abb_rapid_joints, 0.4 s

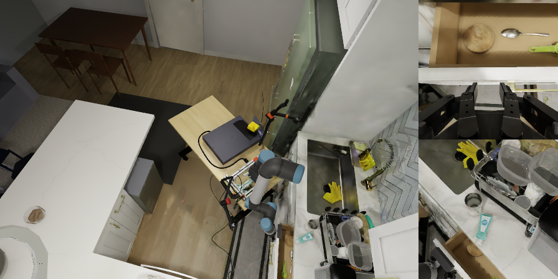R joints -240 -56 124 -154 -66 -99, 439 -288 -68, 32 25 -91, 62 -78 0, 36. Camera 380 -864 1732, -43 34 -84, 61 79 0
MoveAbsJ [-239.6,-55.9,123.9,-154.4,-66.3,-98.8], vmax, fine, tool0;
g_MoveTo 35.6;

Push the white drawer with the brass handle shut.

MoveAbsJ [-237.7,-54.8,123.4,-155.4,-63.4,-96.8], vmax, fine, tool0;
g_MoveTo 35.7;
